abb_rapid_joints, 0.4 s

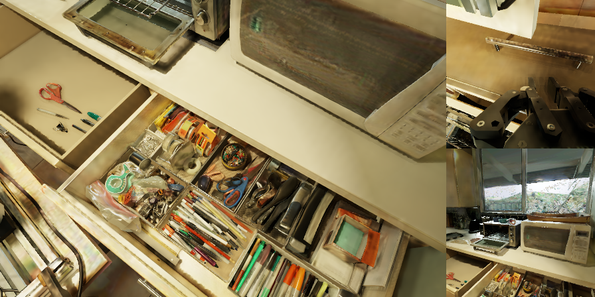R joints 50 21 37 -144 -64 114 134, 145 347 170, 65 -29 -70, 3 93 -36, 26. Camera 312 -543 757, 34 29 -89, 64 -77 0
MoveAbsJ [50.3,20.7,37.3,-143.6,-64.2,114.1,133.9], vmax, fine, tool0;
g_MoveTo 26.3;

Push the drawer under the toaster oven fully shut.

MoveAbsJ [47.1,20.5,31.9,-142.0,-69.6,117.4,129.5], vmax, fine, tool0;
g_MoveTo 26.4;
